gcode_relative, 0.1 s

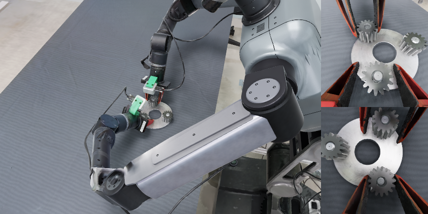R 330 -68 35, 4 42 -91, 100 -10 0, 42. L 342 21 18, -32 -74 -60, -92 39 1, 57. Camera 122 614 829, 17 -62 -77, -97 -26 0

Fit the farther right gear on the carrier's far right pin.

T1 G91 G1 X0.2 Y0.1 Z-0.8 A0.0 B0.0 C0.0 S23.6
T2 G91 G1 X0.0 Y0.0 Z0.0 A0.0 B0.0 C0.0 S57.6
